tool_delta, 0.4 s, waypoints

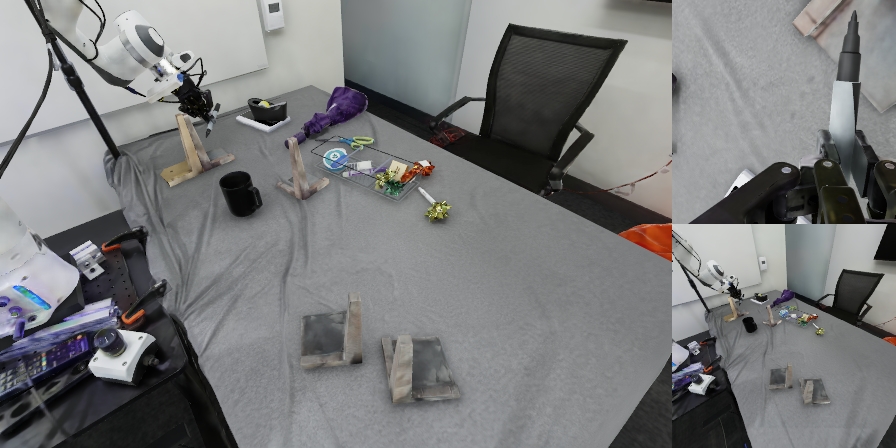R -452 495 1082, 41 91 1, -90 40 16, 15. Camera 611, -4 68 74, 100 6 0

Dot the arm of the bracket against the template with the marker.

R515520480516473557486
